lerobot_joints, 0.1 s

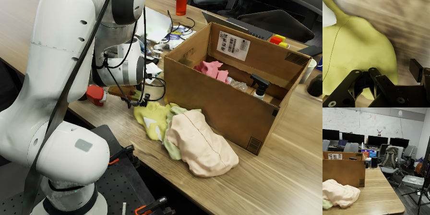R joints 39 36 6 -129 -19 164 23, 347 382 15, 0 0 -100, -62 78 -1, 55. Camera 41 -386 845, 35 61 -71, 87 -50 0
{"j1.pos": 38.6, "j2.pos": 35.9, "j3.pos": 6.3, "j4.pos": -129.2, "j5.pos": -18.6, "j6.pos": 163.6, "j7.pos": 22.6, "grip.pos": 63}

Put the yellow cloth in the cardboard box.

{"j1.pos": 38.7, "j2.pos": 35.9, "j3.pos": 6.1, "j4.pos": -129.5, "j5.pos": -18.8, "j6.pos": 163.9, "j7.pos": 22.8, "grip.pos": 18}
